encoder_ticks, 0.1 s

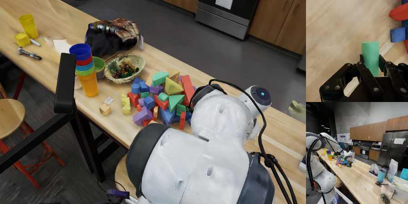R joints -1 -20 -1 -157 27 142 33, 413 23 58, 14 28 -95, 81 51 27, 35. Camera -209 -19 875, 60 31 -73, 46 -89 1
2031,1815,2033,266,2351,3660,2428,35

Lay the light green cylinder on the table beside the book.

2025,1803,2032,271,2333,3640,2448,0
